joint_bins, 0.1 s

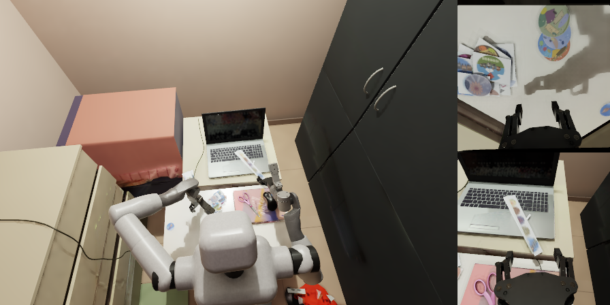R joints -7 20 -2 -126 29 61 -12, 470 -228 179, 82 11 -57, 14 -99 1, 72. L joints -88 41 116 -99 -2 16 -63, 384 172 47, 0 0 -100, -74 68 0, 55. Camera -93 9 1322, 54 -4 -84, -10 -99 -2

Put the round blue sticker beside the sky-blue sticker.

128 128 128 128 128 128 128 255 125 124 131 130 123 128 131 196
